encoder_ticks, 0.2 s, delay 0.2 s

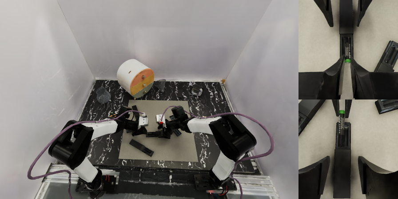R joints 28 103 46 6 -49 -46, 275 -34 38, 0 86 -51, 100 2 4, 56. L joints -25 98 46 -3 51 47, 267 51 57, 0 -85 -52, -100 0 0, 9. Camera -81 8 817, 62 2 -78, -1 -100 -3
2367,3219,2569,2111,1488,1526,56,1759,3159,2570,2012,2628,2586,9

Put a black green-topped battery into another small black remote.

2359,3244,2546,2151,1472,1541,56,1750,3158,2550,2044,2618,2577,0
